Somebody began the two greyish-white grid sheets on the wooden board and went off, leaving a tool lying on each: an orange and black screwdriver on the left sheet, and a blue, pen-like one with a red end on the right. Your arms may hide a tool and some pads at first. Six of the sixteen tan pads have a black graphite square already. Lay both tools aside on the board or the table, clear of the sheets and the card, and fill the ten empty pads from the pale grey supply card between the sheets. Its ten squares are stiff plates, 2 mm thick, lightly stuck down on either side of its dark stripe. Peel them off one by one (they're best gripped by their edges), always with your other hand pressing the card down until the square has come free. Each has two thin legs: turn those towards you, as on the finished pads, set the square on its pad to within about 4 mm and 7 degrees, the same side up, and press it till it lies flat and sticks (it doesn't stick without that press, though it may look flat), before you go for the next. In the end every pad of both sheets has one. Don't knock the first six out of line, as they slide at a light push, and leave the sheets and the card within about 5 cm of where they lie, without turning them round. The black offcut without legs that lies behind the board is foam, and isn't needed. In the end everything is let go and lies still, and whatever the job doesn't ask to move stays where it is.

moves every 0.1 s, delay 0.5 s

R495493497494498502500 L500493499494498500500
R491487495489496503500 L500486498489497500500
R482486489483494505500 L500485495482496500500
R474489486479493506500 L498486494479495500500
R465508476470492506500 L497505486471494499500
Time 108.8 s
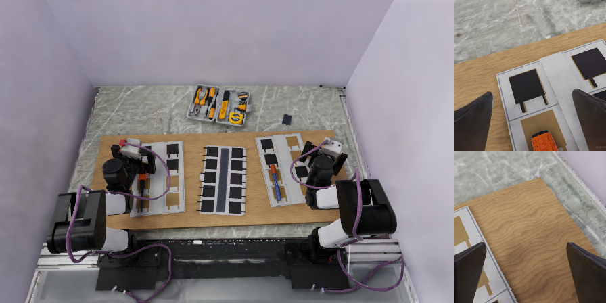C560 R595722381541521589591496459088 L428720379516520597598509482089

R459523467464491506500 L498520477465493499500
R471524470470494504500 L499519479472494498500
R474519467472496504500 L499511479475494498500
R473513466474496504500 L498506479476494498500
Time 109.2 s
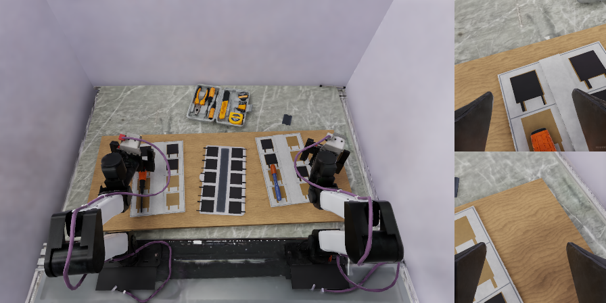C560 R593714380538527589592497462088 L428713380514527595598508484089

R475504474480497503500 L499499485482495499500
R471500474480496504500 L500498486480495499500
R470502470478496504500 L500504482477494499500
R476503475481497503500 L500503485480495498500
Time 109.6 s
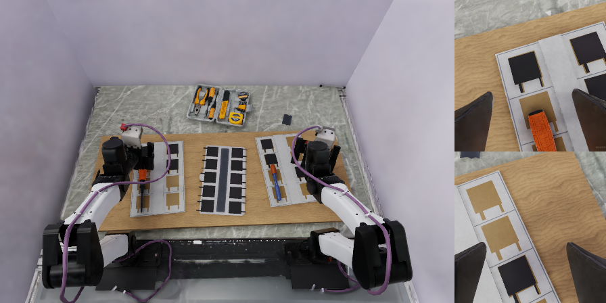C560 R582719373528553580595492471088 L427718375510553584599504486089

R474505473479496504500 L499502484479494498500
R474507470476496504500 L499502482477494499500
R470507470473495505500 L499502483474493499500
R468506471472494505500 L500503483472493499500
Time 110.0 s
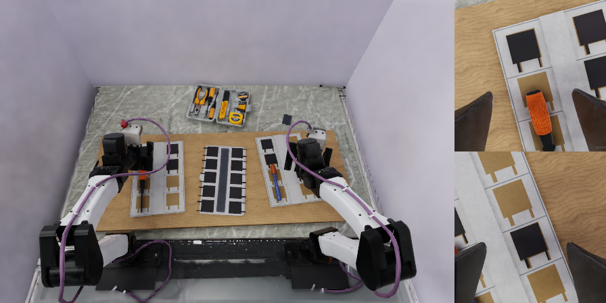C560 R575719367523567571597491477088 L427718372507566575599502489089

R473507472471494505500 L500504481471492499500
R477507473470493505500 L500504481470492499500
R481506476470493505500 L500503482470492499500
R484505478470492505500 L500502482470493500500
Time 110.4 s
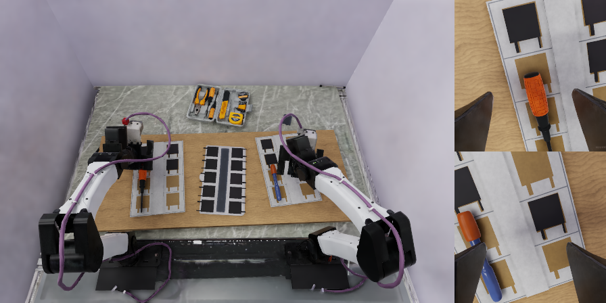C560 R565720360516582555598491485088 L427719368504582557600499493089

R489503480470492505500 L500501483470493500500
R492501482470490505500 L500499483469493500500
R496503483477491503500 L502502484476493500500
R497504484484492502500 L504504484483493500500
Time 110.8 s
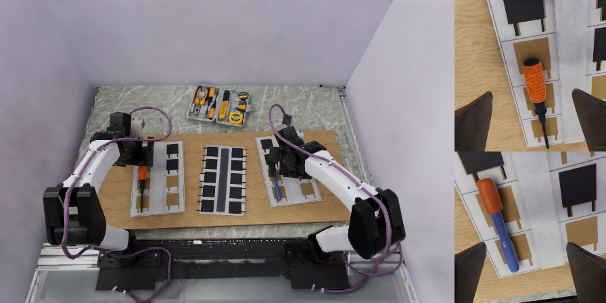C560 R558723356510593535599493492088 L426721367503593537600498499089

R498505483489493501500 L505505483489494501500
R498504487493494500500 L505503487493495501500
R500504489494495499500 L504503490495496501500
R501506490494495498500 L503506490494496501500
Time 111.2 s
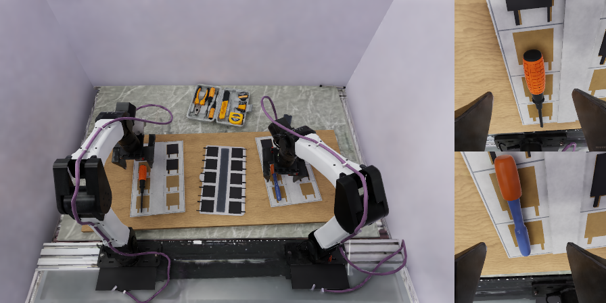C560 R553725353503599510600497499088 L426723366502599512600498504089

R500507490495494498500 L503508490494496501500
R499509489495493498500 L504510490494495501500
R499508489495493499500 L503509490494496501500
R499506491496494499500 L502506492495497501500
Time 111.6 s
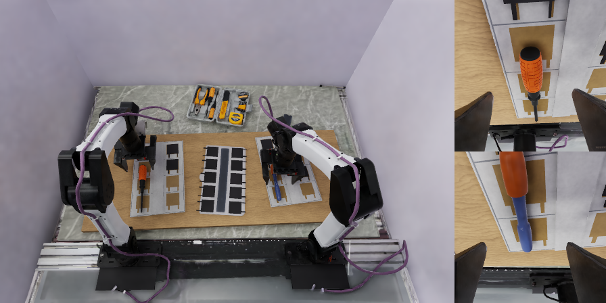C560 R552726351501600502600499503088 L427725365502600504600498508089

R499504493496495499500 L501504494496497501500
R499503493497496499500 L501503494497498501500
R500503493497496499500 L501502494497498501500
R499502493497497499500 L500502494497498501500
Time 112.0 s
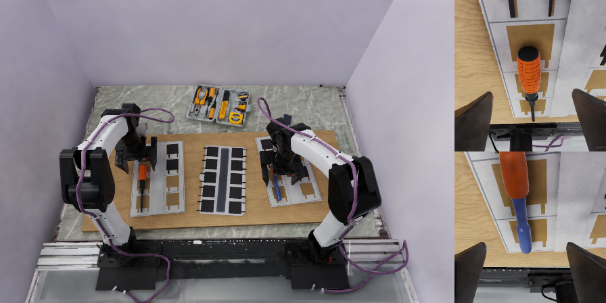C560 R552728350502600500600498506088 L428726363502600502599498511089

R500502494497497499500 L500501495497499501500
R501502495497498499500 L500501495
R502501495 L500501496
R502500496 L500500497
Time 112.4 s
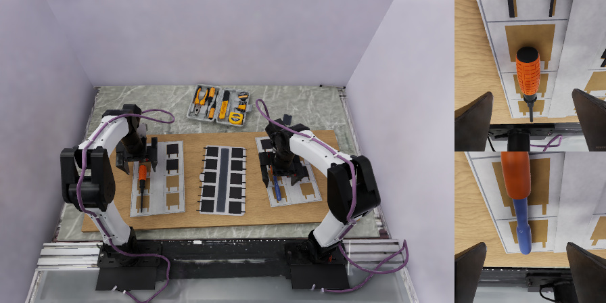C560 R552728350502600499600498508088 L428727363502600501599498512089

R501499498 L500500497
L500500497
hold
hold
